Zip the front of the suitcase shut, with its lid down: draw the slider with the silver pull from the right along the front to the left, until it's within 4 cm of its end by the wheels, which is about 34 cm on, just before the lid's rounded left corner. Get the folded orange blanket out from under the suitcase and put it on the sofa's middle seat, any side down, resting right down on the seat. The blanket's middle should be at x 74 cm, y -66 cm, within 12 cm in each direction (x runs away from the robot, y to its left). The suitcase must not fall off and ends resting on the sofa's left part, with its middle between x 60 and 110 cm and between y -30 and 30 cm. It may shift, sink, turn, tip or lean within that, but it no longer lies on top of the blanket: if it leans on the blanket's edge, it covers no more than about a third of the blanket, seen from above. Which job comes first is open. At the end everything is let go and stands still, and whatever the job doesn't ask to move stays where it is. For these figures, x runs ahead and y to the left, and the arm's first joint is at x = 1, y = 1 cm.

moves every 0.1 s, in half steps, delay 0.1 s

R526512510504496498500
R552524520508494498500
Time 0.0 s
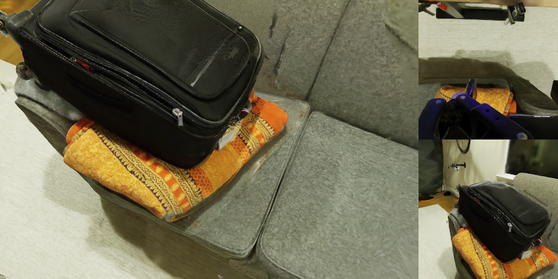C558 R399568300493599487411500546088e374472196

R576534528512490496500
R592540532512488496491
R598544534512488496491
R596542534512486494494
R596542534512486494496
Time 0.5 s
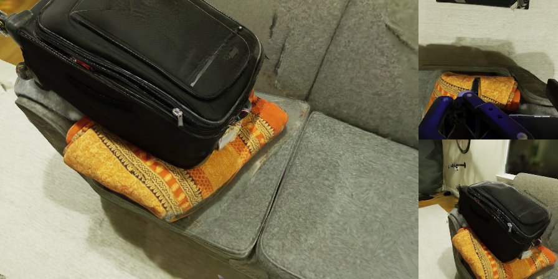C558 R413574305495600494409498542079e377470201

R596542534512486494500
R594540534512486494500
R596540534512486494500
R598540536512486494500
R598540536512486492500
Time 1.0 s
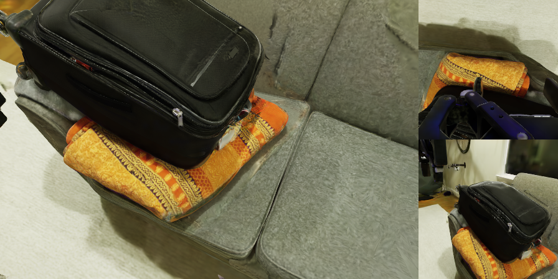C558 R426580310497600501407497536075e381468209

R600538538512486492492
R602538541512486492492
R600536542512486494494
R602536543512486494496
R602538545512486494500
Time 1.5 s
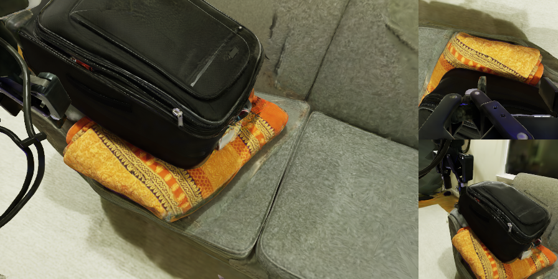C558 R442588315500600509404497529066e388467219

R598538546514486494500
R598538546514486496495
R598538546514486496495
R598538546514488496500
R600538548514488496500
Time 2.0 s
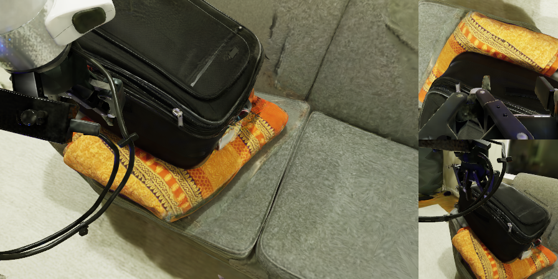C558 R458595321502599517402498521057e396468230

R602540549514488494500
R602540547514488494500
R598544546514488494492
R588546544512488494492
R578544542512490494495
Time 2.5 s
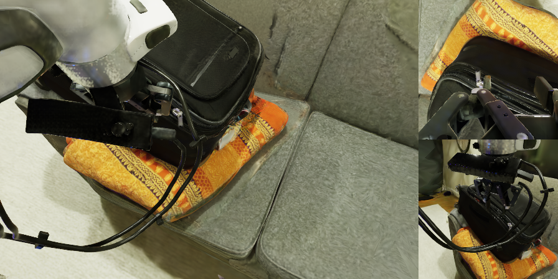C558 R474603327502597525401498514049e404473244

R558534536510492494500
R542532534506494496500
R530528530504496496500
R522526528504498496500
R520522526506498498500
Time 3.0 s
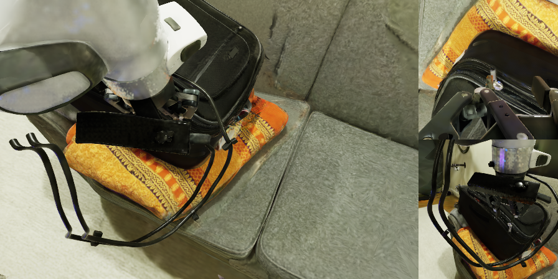C558 R480610331502596527401499511050e410477251

R520520522506498498500
R520518520
R520516518
R520516520
R518512518
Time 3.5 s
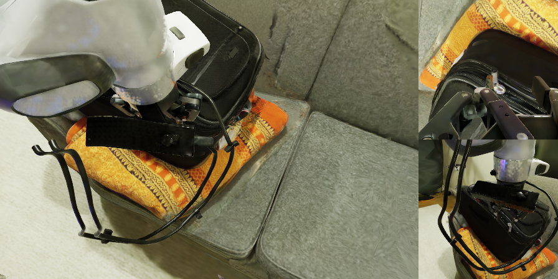C558 R480614332501596527401499511050e412479254

R518506516
R516502514
R516498514
R516496514
R512496510
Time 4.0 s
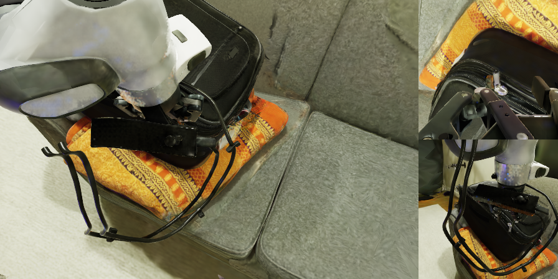C558 R481615333502596528401499510050e413480256

R508498506
R504500502
hold
hold
hold
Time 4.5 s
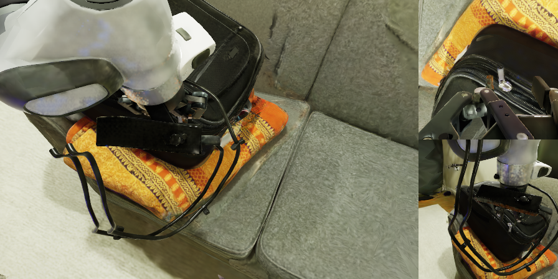C558 R483615334503596529401500510050e414480256

hold
R504516506500500500489
R510534512500502500489
R516548516498502500481
R518554518498500498490
R518544516498500498492
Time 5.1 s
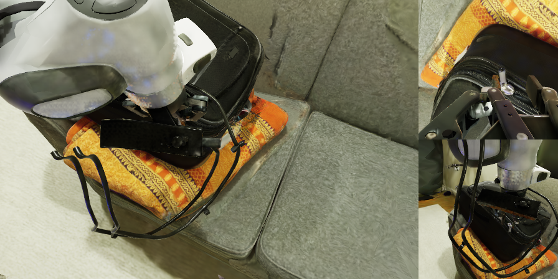C558 R484618335503596529401500511033e415482258

R514538514
R510530512
R508526512
R506518510
R504516508
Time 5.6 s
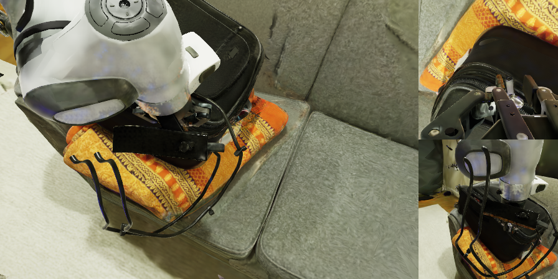C558 R485625337504596528401500511029e419487263

R504514508
R504516508
R504516508
R504514506
R504510504
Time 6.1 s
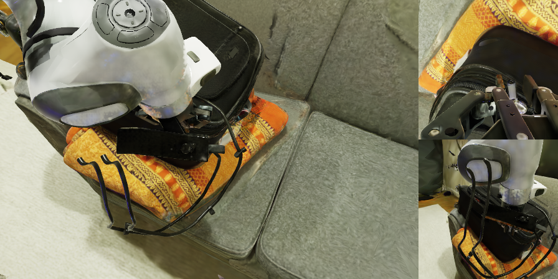C558 R485628338503596529401500511029e420489265

R502504504
hold
hold
R502498502502500500471
R502498500500500500471
